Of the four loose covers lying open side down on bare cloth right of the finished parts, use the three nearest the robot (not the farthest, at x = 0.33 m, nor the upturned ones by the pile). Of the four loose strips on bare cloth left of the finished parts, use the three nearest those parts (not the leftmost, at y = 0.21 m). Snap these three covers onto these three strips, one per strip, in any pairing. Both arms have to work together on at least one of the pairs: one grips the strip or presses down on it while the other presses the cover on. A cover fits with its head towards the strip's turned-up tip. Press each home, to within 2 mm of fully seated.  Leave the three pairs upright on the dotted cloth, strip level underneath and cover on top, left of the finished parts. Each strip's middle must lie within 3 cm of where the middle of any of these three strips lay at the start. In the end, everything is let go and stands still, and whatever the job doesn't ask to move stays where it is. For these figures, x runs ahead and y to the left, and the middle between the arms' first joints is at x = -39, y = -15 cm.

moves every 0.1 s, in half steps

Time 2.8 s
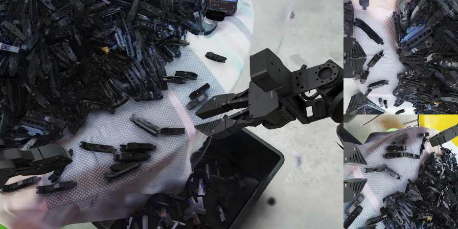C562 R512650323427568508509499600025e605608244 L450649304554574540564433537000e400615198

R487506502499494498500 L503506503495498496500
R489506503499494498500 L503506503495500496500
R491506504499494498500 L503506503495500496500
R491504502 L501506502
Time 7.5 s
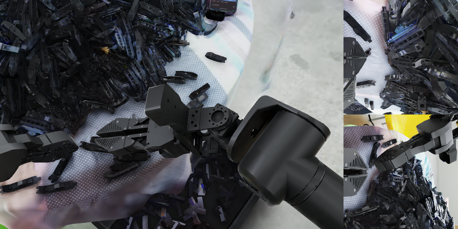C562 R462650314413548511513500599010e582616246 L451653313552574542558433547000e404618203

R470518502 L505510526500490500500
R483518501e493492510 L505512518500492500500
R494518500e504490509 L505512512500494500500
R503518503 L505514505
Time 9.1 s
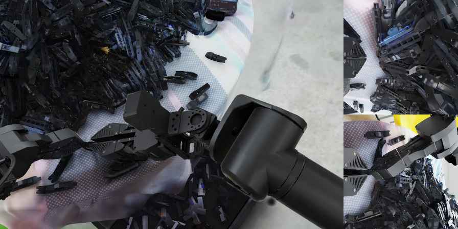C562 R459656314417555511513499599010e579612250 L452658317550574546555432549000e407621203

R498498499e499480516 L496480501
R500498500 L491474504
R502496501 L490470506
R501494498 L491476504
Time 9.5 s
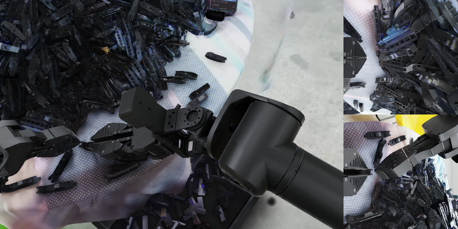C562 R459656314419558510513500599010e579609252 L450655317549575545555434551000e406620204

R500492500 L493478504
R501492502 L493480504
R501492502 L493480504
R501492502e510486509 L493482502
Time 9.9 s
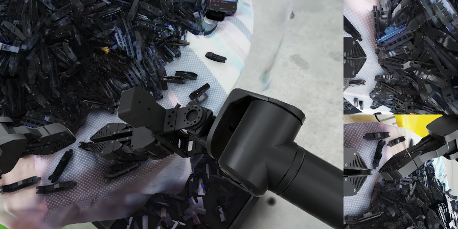C562 R459655313419558510513500599010e579609253 L448653317549575545555434551000e405619204

R501492502e509484511 L493482502
R503496505 L495486503
L497490503
L499492502
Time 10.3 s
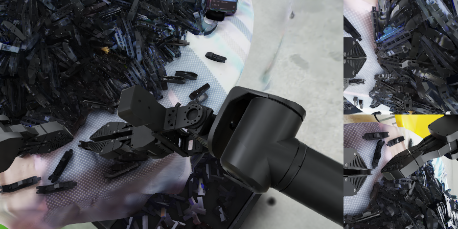C562 R459655314419558510513500599010e580607254 L448652317549575545555434551000e405619205

L501492502
L502492501
L502492501
L500494500
hold
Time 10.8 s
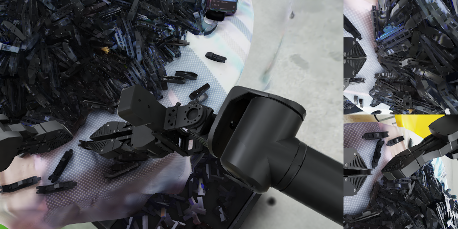C562 R459655314419558511513500599010e580607254 L448651317549575545555433550000e405619205

hold
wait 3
R500510500
R500522500
R501518498500500500514
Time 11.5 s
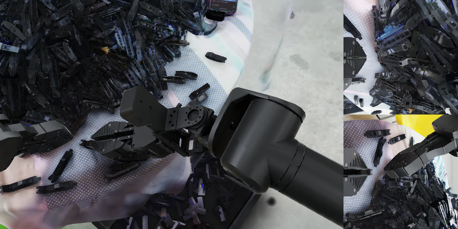C562 R459656315419557511513500599010e580607254 L448651317549575545555433550000e404618205

R498508493500498500510
R500506494500498500508
R499504496
R501504498
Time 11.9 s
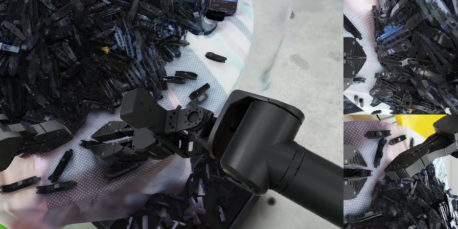C562 R459657314419557511513499599019e580608253 L448651317549575545555433550000e404618205

hold
hold
R512480495
R527458491
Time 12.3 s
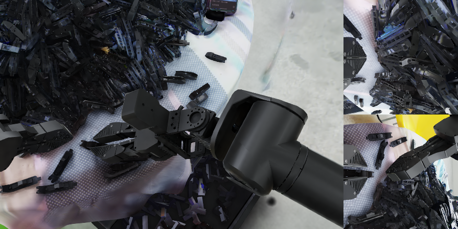C562 R461655313419558510512500599019e582608253 L448651317549574545555433550000e404618205

R543450494
R552456492
R558468487501502498500 L516488509502504501524
R561474482499502496500 L535476516503508503524
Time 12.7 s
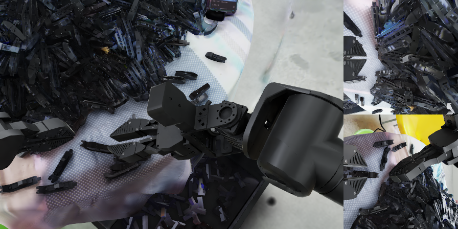C562 R472648310420559510513500599019e593605252 L449649318549575545557433549011e405618207

R562480480 L546480521508518509519
R563482483499502496500 L552490523513528514507
R566488481498502493500 L549498524514530516500
R563486483502500494500 L547498524514530516500
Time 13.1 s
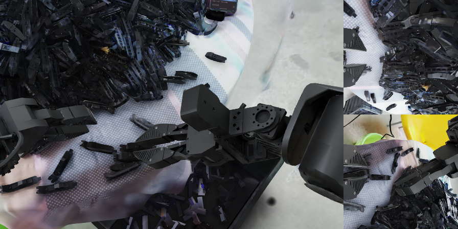C562 R485645306422562511514500599019e605603249 L460647322550576542571436530023e406616216

R564490481502500494500 L549498524513530514500
R565492477499500496500 L549500524513530514500
R564492479497502495500 L549500526514530516500
R564494479497502495500 L549500524514530516500
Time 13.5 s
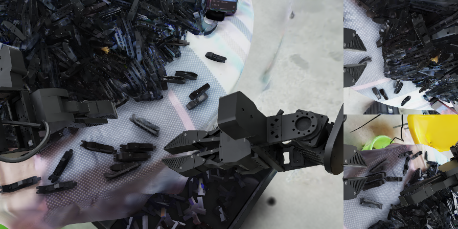C562 R498644302425565511514500599019e615599244 L470648327550577538582444506023e411613228

R564494479499500496500 L549498524513530514500
R564496479500500494500 L549500524513530514500
R564494479500502494500 L549500526515530515500
R565494477 L551500525514530516500
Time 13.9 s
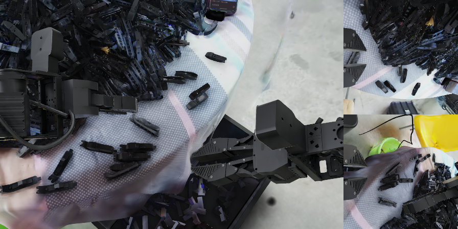C562 R512643298427568511515500599019e625595238 L479649332550579535587454481023e417609239

R565496477499500496500 L550500522512530516500e515456550
R564498479500500494500 L552500523513530514500e510450546
R562496478500502494500 L543506525513530518500
R565496477 L550504522514530516500
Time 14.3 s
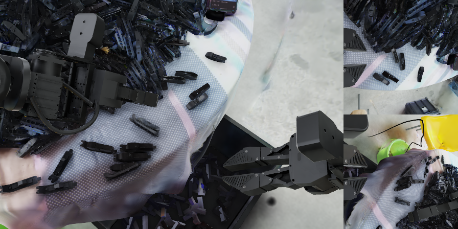C562 R525642293430571511516500599019e634588230 L490649336549582532584466458023e421600249

R563496476499500496500 L552502521514530516500
R564500479498500493500 L547504524514530516500
R562498478500500494500 L549506524514530516500e527452537
R560498480500502494500 L544508521514528516500e526456532
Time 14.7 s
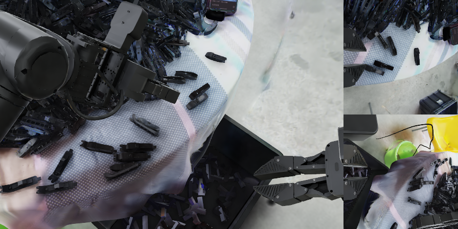C562 R538642289433574511516500599019e641581222 L500650340547584529575480437023e426593256

R537498486 L525506513509518513500
R512498493 L523506513507516510500
R501498496 L526508518509518511500
L531508515509520511500
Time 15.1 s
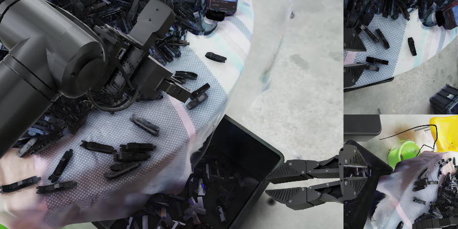C562 R542642288434575511517500599019e643578219 L506652343544585528567490427023e431588260

L516504511507510506500
L510504509505508505500
L514504510505510505500
L516504509505510505500
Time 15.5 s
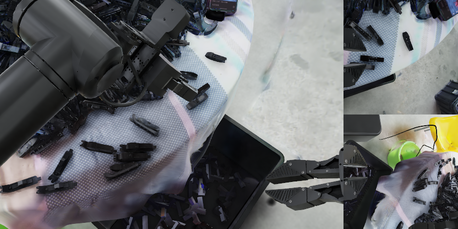C562 R542642288434574511517500599019e643578219 L509653344543586528562494422023e435586262

L512504508505508505500
L510504509505506504500
L512504508505506504500
L510504507505506505500
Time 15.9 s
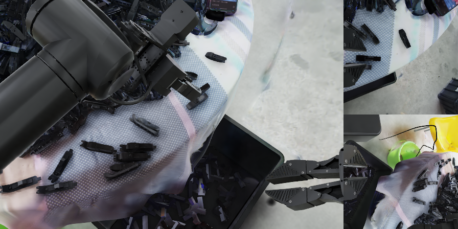C562 R542642288434574511516500599019e643578219 L511654345542586528558498419023e437585262

L509502505503506503500
L503500505
L498500506
L499498504
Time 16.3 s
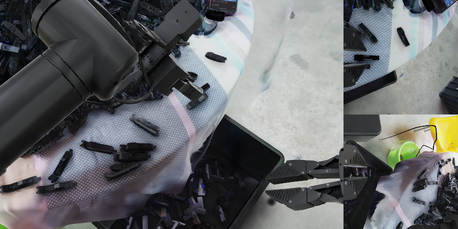C562 R542642288434574511516500599019e643578219 L511654346542586528557499418023e438585263

hold
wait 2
L516508511502500501495
L530518519500502500495
L529526516
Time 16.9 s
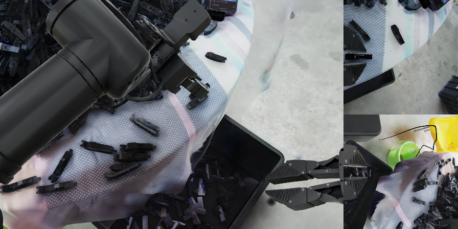C562 R542642288434574511516500599019e643578219 L516656348542586528555500417020e443585264

L513526514
L503522511
L502518509
L499510504499498502481
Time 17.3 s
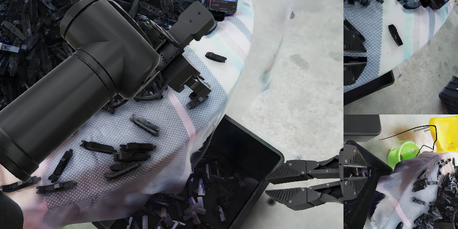C562 R542642288434574511516500599019e643578219 L517659351542586528556500417015e447585265

L500506500500498500481
L501502498500500500489
L501502498498500499491
L499502498498500499491
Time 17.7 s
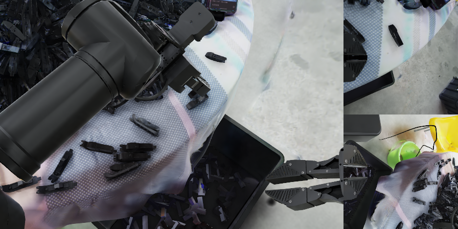C562 R542642288434574511516500599019e643578219 L517660351542586528556500417010e447585265

L499502498500500500491
L499488498
L499476498
L488454497
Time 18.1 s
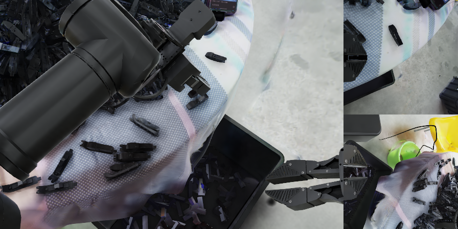C562 R542642288434574511516500599019e643578219 L517657350541587528556500417010e446584265

L480440490
L485458496
L500482500
hold
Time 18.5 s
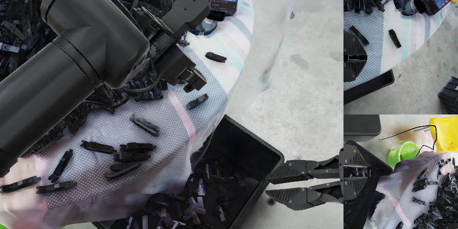C562 R542642288434574511516500599019e643578219 L514650349541586528556500417010e441582264

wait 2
L478494483498494501491
L455490468498490501491
L441490465498488501491
L444492461498488501491
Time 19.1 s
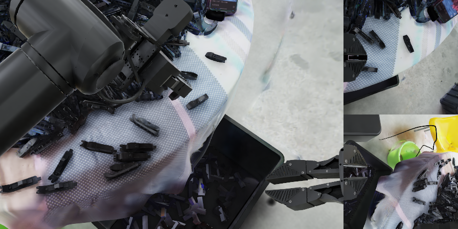C562 R542642288434574511516500599019e643578219 L505649343538588530562500422010e432584261

L448492462498488501491
L446492462498488501491
L446494462498488499491
L444494461498488499491
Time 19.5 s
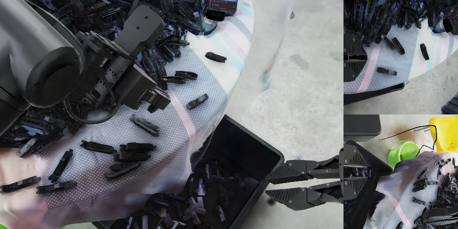C562 R542642288434574511516500599019e643578219 L493648335534589532570499428010e422587255

L443496461498488501491
L442496463498486501491
L442498463498486501491e449494467
L442498463498488501491e445484466
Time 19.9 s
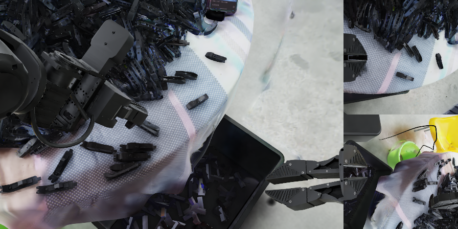C562 R542642288434574511516500599019e643578219 L481647326530590532576498435010e412589248

L437498465499488504491
L444498463497486503491
L442500463497486503491
L440500462498488501491e449476454
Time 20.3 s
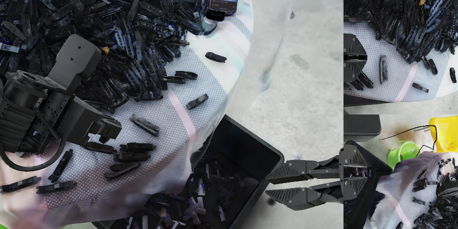C562 R542642288434574511516500599019e643578219 L469647319525591533582498443010e403588240

L440500462498488501491e447470452
L438502464499486504491
L442502463499486504491
L441504460497488503491
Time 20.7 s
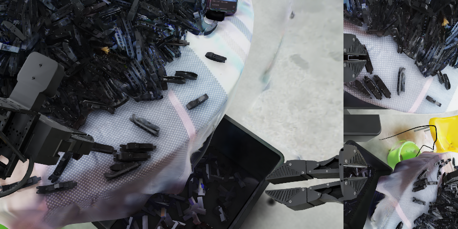C562 R542642288434574511516500599019e643578219 L456647310520592534587499451010e394583230

L447502466498488501491
L456502473499490502491
L465504478499492502491
L481502486
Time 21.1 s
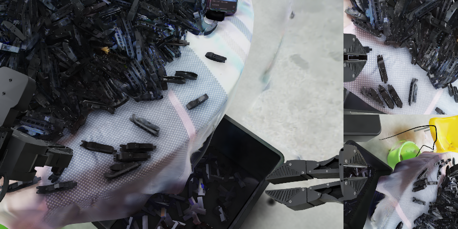C562 R542642288434574511516500599019e643578219 L448648305516593534590500457010e389580222

L484502489498496499491
L484500489498496499491
L482500491500496500491
L486500492500496500491
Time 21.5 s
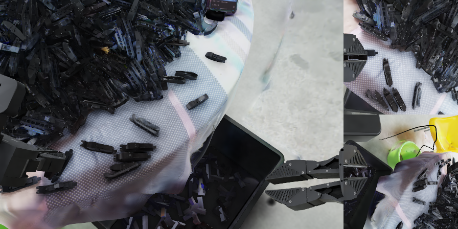C562 R542642288434574511516500599019e643578219 L445648303515593533591499459010e388579219

L486502492
L490502493500496500491
L489500495
L490500493
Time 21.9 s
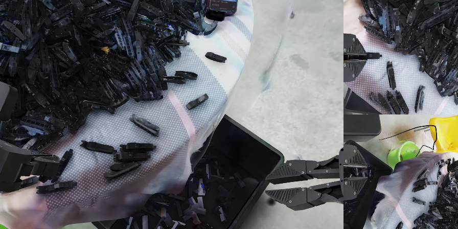C562 R542642288434574511516500599019e643578219 L442648301515593533592499461010e386578217

L491500495499498502491
L494500498
hold
hold
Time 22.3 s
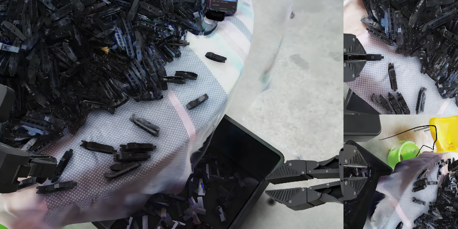C562 R542642288434574511516500599019e643578219 L441648301514593533592500462010e387578218

hold
L507514521491500504491
L516528540481500507491
L519528543484498504491
L509524534491498504491
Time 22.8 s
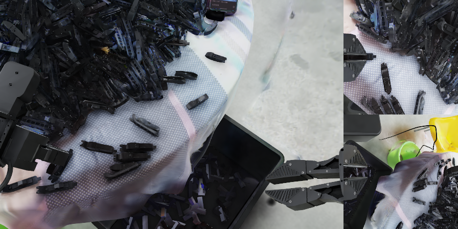C562 R542642288434574511516500599019e643578219 L444653307510597524592500462010e393583230

L501522517
L500520506
L498520499e495490496
L502518501e495488496
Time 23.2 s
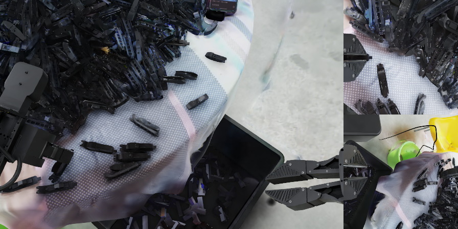C562 R542642288434574511516500599019e643578219 L445657308510597523593499462010e395583232

L495518495
L496522491
L496522486
L496522484
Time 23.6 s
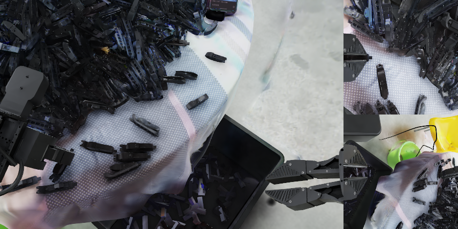C562 R542642288434574511516500599019e643578219 L445659308510596524593500462010e394583230

L496518484504500499491
L496516484509500496491
L496516484512500495491
L496516484514502494491
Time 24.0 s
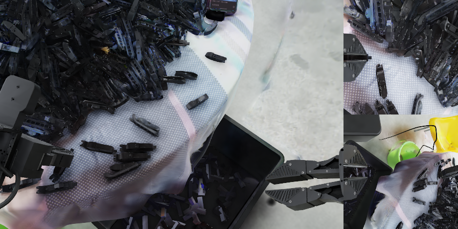C562 R542642288434574511516500599019e643578219 L445659309514593534593500463010e390582224

L496508491505502497491
L496500499495500503491
L498492499495500503491
L498484501
